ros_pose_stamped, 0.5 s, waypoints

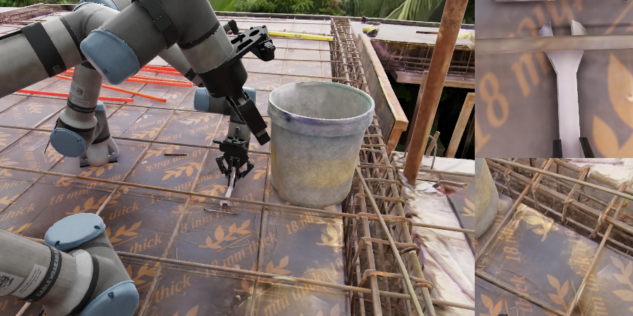R 377 -402 416, 48 1 -88, 0 -100 -1, 88. L 438 -29 27, -21 -19 -96, -85 51 9, 15. Camera 156 -966 728, 26 81 -52, 95 -31 0
right_pose: {position: {x: 0.3775, y: -0.4016, z: 0.4162}, orientation: {x: -0.969, y: 0.002, z: -0.245, w: 0.006}}
right_gripper: {position: 0.0876}
left_pose: {position: {x: 0.4377, y: -0.0291, z: 0.0268}, orientation: {x: 0.492, y: -0.859, z: 0.030, w: 0.140}}
left_gripper: {position: 0.0153}

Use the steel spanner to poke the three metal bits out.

right_pose: {position: {x: 0.3775, y: -0.4016, z: 0.4163}, orientation: {x: -0.969, y: 0.002, z: -0.245, w: 0.006}}
left_pose: {position: {x: 0.4557, y: 0.0008, z: 0.0288}, orientation: {x: 0.493, y: -0.859, z: 0.027, w: 0.136}}
left_gripper: {position: 0.0001}
